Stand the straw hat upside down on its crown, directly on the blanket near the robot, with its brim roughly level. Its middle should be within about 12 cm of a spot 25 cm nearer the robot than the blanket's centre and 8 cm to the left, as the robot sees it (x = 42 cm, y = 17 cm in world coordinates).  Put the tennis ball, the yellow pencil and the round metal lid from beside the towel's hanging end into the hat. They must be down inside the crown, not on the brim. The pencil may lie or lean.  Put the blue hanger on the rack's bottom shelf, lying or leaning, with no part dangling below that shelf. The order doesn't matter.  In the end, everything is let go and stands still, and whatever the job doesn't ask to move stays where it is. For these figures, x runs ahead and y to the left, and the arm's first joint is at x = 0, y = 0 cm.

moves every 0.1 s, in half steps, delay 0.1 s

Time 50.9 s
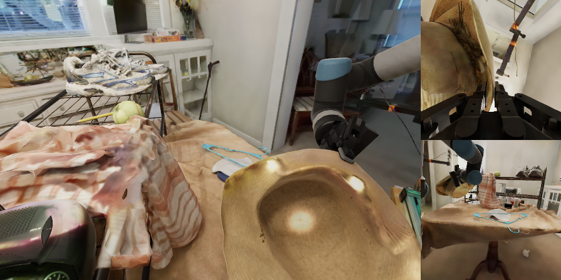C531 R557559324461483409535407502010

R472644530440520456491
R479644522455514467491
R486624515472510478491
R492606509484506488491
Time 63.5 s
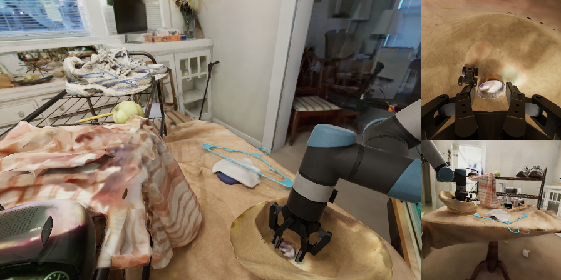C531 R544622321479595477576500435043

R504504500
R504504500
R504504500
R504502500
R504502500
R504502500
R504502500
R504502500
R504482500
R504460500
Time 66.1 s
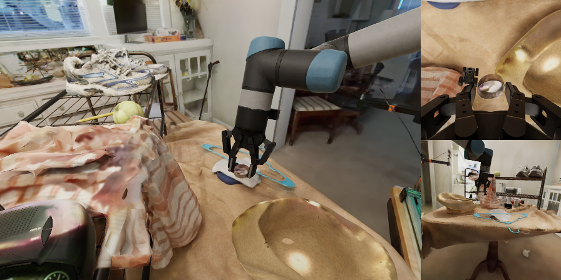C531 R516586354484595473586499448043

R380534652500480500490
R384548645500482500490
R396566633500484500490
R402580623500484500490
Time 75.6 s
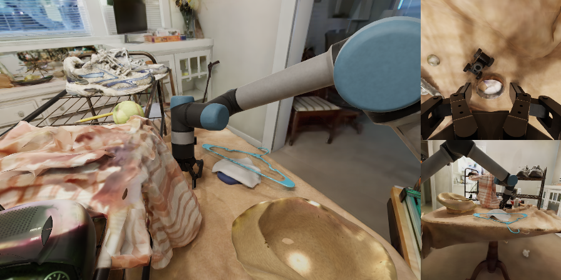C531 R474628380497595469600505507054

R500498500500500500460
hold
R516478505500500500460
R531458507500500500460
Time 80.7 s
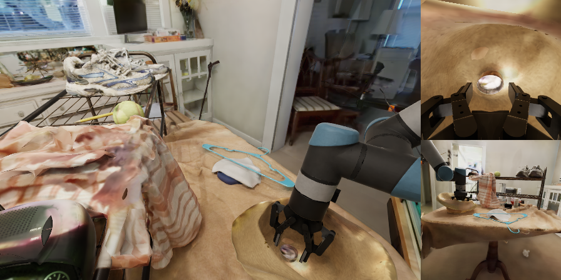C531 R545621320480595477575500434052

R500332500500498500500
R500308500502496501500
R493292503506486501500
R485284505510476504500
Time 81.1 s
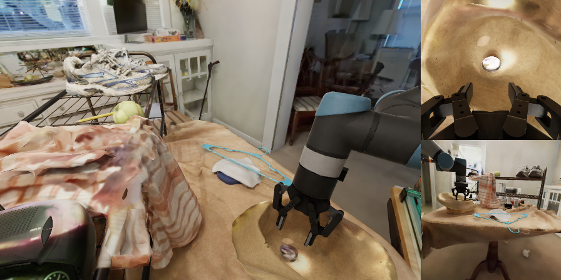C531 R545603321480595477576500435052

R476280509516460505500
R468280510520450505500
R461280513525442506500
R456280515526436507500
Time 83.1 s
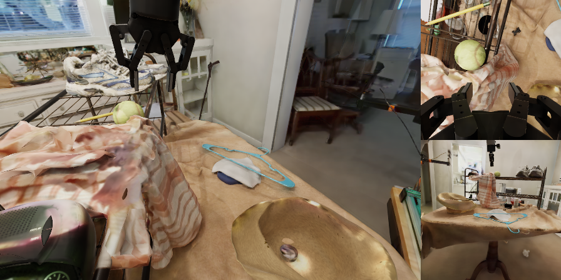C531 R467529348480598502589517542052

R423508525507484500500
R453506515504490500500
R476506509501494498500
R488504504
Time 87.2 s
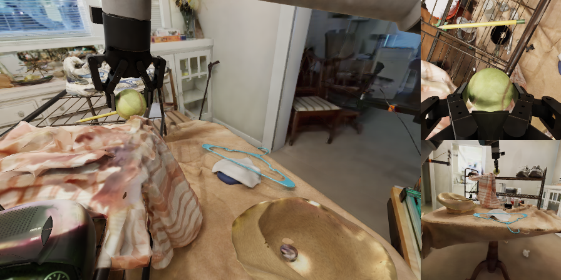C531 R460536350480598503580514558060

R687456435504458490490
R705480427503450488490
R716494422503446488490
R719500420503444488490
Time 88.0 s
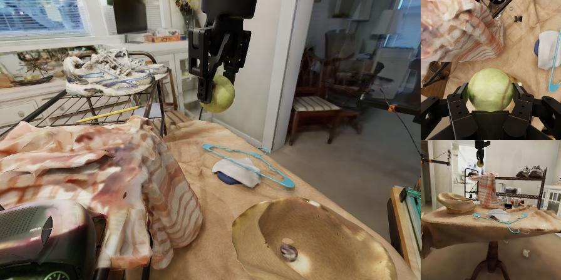C531 R509530332488599500551506586060

R706570426504442486490
R694600430504444486490
R666640441503448488490
R640670448502452489490
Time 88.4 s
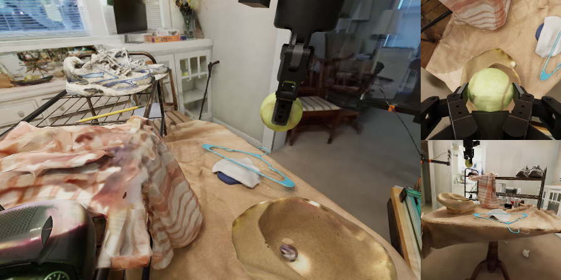C531 R533538324493600499529503596060

R610696460502458489490
R586714468503464492490
R570722475503468492490
R558726479501472494490
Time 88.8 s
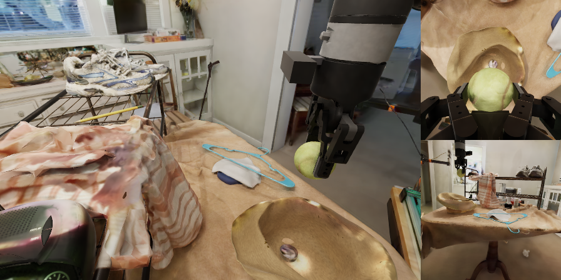C531 R545557320497600499514501599060

R547720482501476494490
R537714485500482496490
R528702489500486496490
R519692493500492496490
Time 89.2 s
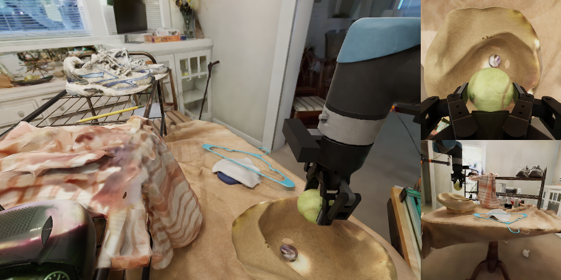C531 R550586318499600500504500600060

R515678495
R509666496
R509640496
R507618497
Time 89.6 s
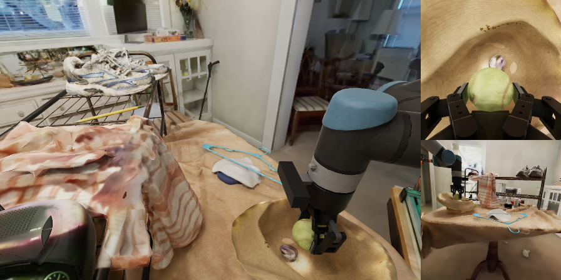C531 R551604317500600500502500600060

R507584497
R507556497
R507534497
R505520496
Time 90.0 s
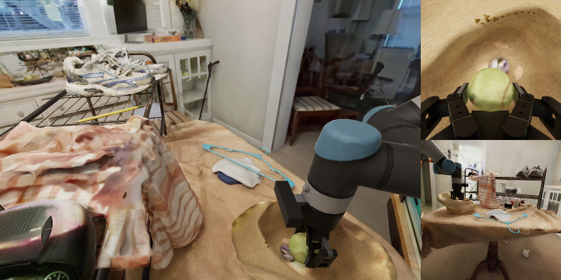C531 R551615317500600500502500600060

R505512496
R504508498
R504504498
hold
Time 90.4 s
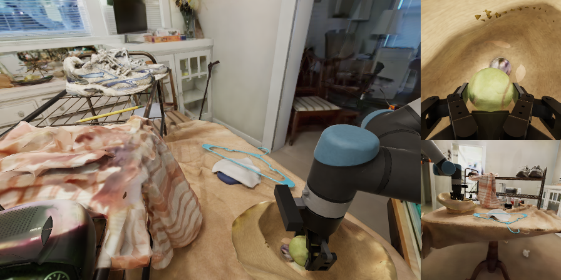C531 R552617317500600500502500600060

hold
hold
hold
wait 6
R497498501501500503514
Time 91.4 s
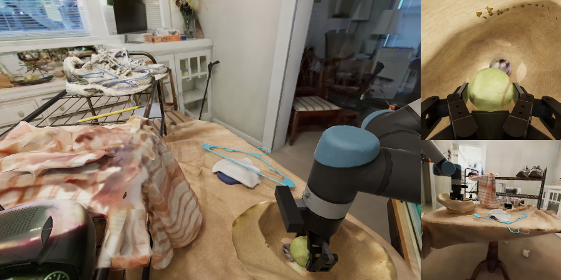C531 R552617317501600500502500600060

R497500501501500503514
R497472501501500503514
R500448500500500500514
R500400500500500500511
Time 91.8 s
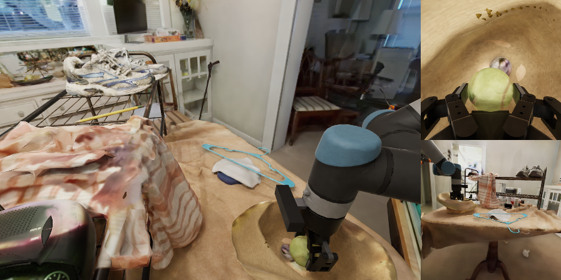C531 R552616317500600500501500600068

R500358500
R495320504500496500500
R489294507501490503500
R478280512504480505500
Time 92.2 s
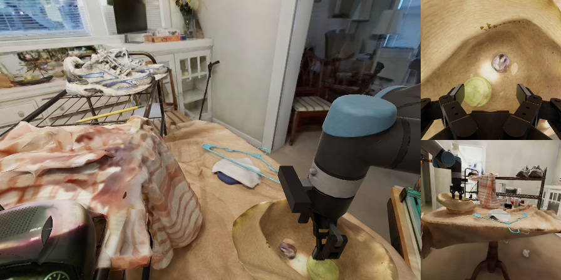C531 R551598317500600500501500600074

R468274518505472508500
R457272523506466509500
R452270529508462510500
R435278537507460511500
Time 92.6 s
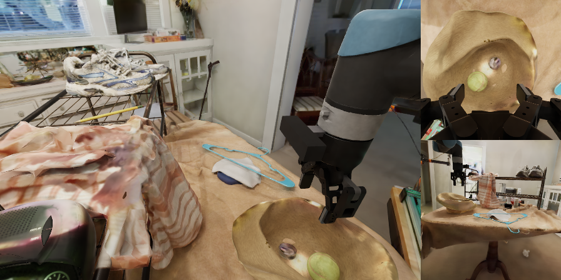C531 R548575319497600502491498600074

R419284546507458511500
R389310561507458511500
R365336574508460510500
R339378588506464509500
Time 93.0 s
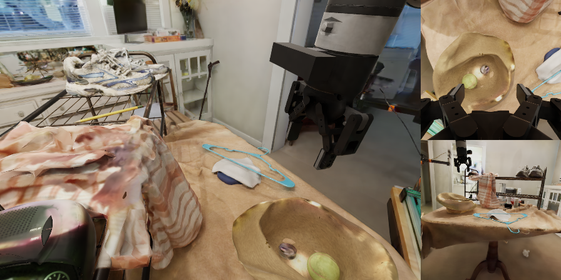C531 R538549324491600504474494596074

R319414597506468509500
R305450605505472508500
R298474610504476505500
R294492612504478505500
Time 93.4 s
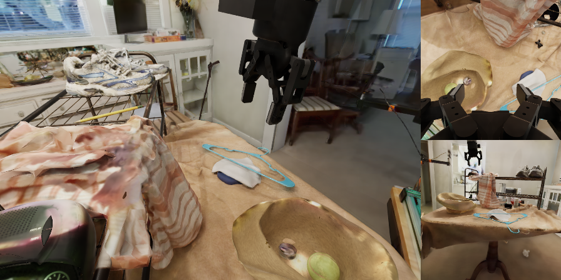C531 R515536337487599505460490591074

R291500613504480505500
R290506615504480505500
R290508615504480505500
R290510615502480504500
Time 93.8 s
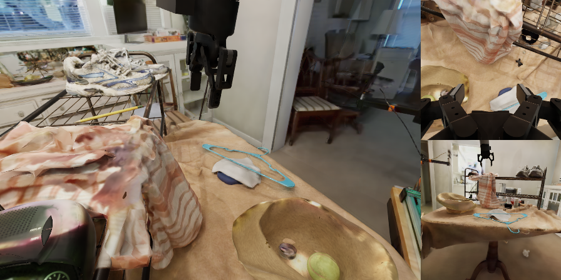C531 R489535350484598506452487587074

R290510615502480504500
R303512609502482504500
R317512601502482504500
R350512583502486504500
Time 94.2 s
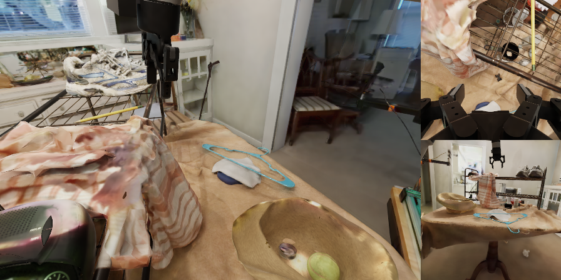C531 R465535364481598506446485583074

R379512566501488503500
R420512545500492500500
R453512527
R474512515
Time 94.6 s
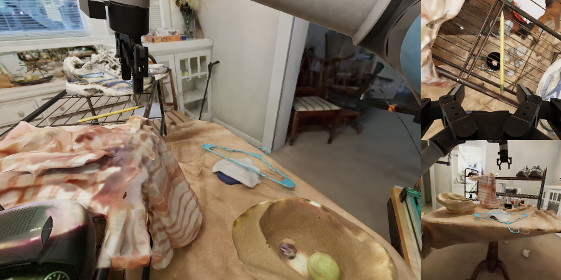C531 R451535371480598506442483580074

R488510509
R494510506
R498510503
R499508502
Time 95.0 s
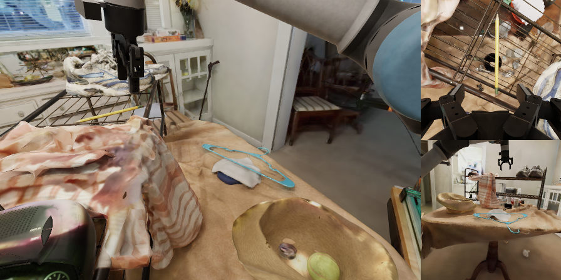C531 R450536372480598506442483580074

R499506502
hold
hold
hold
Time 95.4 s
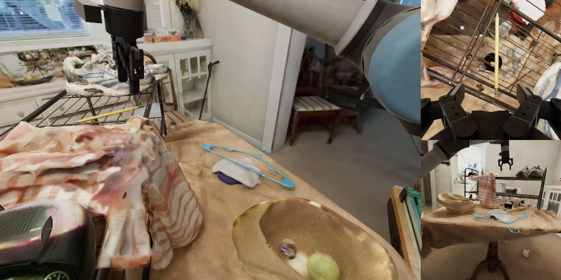C531 R450537372481598505442484580074

hold
hold
R491516504502500501460
R480532506502500501460
R473548509502500501460
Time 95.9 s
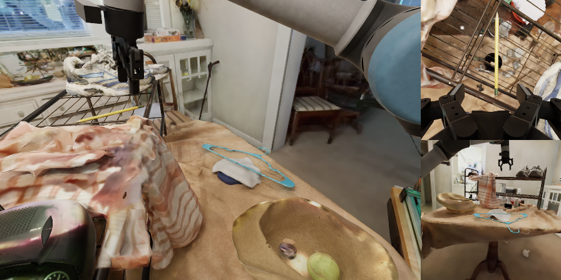C531 R449537372480598505442484580074

R468560510
R469564509500500500460
R472564506500502500473
R478560505500502500484
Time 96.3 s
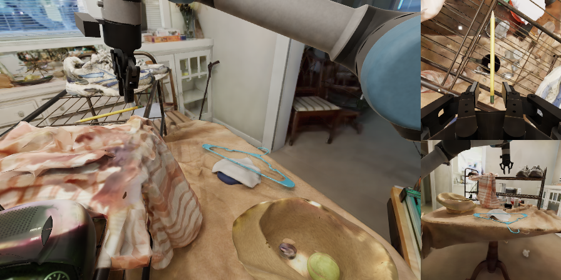C531 R446543374480598506442483580034

R482554503500500500484
R488540500
R494528499
R497518498
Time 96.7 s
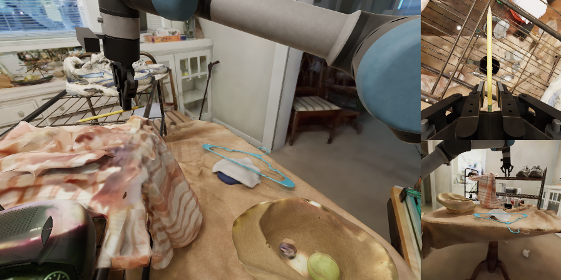C531 R444549375480598506442483580018

R498510496
R498504496
R498502496
hold
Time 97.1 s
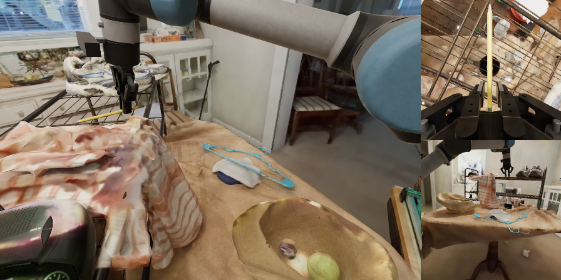C531 R443551375480598506442483580018

hold
hold
hold
hold
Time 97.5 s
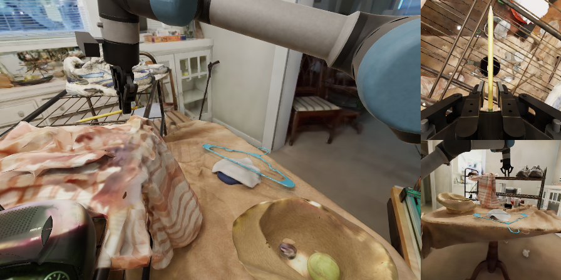C531 R443551374480598506442483580018

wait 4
R502498501500502500482
R502498501500502500482
R502498501500502500482
hold
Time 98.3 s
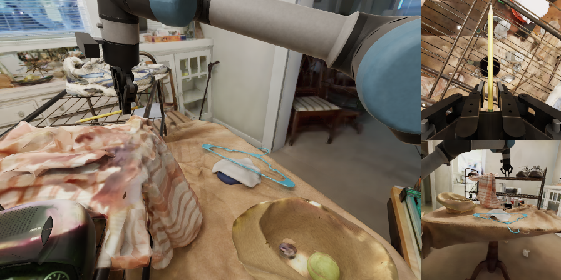C531 R443551374480598506442483580012

R507476500500500500494
R514452497500500500493
R543420484498506499493
R571396473497512498493
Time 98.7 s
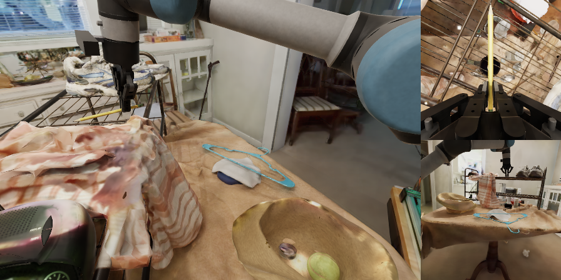C531 R444548374480598506442484580007

R614410446493534493493
R649430423487556487493
R676458402483576482493
R692478388480588478493
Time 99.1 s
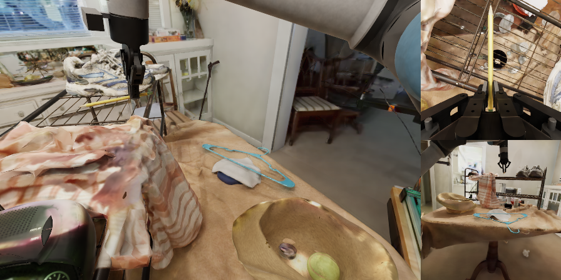C531 R455539369484599505452488587007

R701490380480596478493
R705494375479598477493
R707498374479600477493
R706498373479600477493
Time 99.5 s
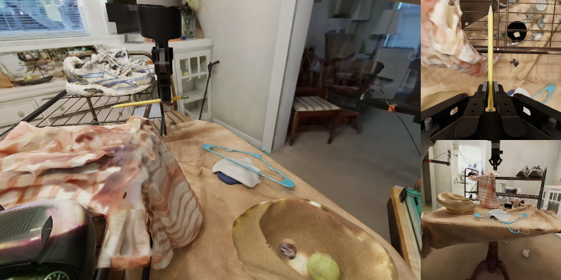C531 R478538355494600501488499599007

R706500373479600477493
R706500373477600476493
R704502372477600476493
R704502372477600476493
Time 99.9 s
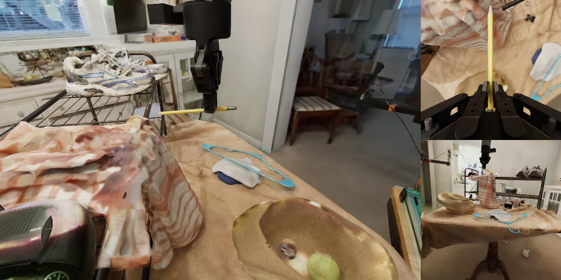C531 R503538341502600492530507595007

R699512376478602475493
R693524379478602475493
R676554390478602475493
R661584400477600476493
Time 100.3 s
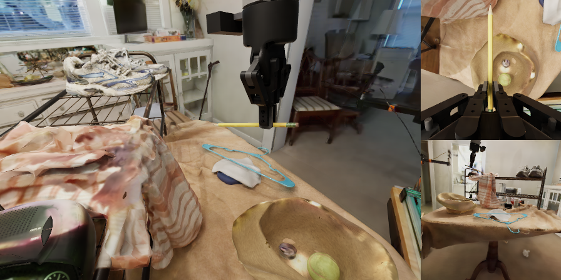C531 R526539326507598481567510574007

R635626415479598477493
R613660429479598477493
R590684443480590478493
R573700454481584481493
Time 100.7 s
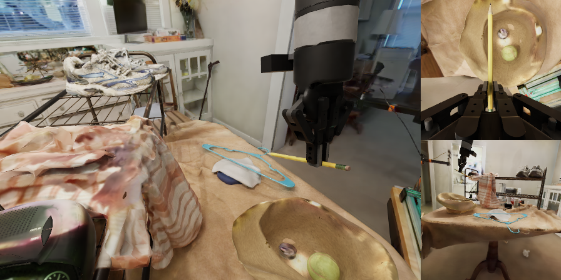C531 R545555314506595468594506535007

R555702464485568486493
R543700473489554488493
R528690482493536493493
R519682488496522495493
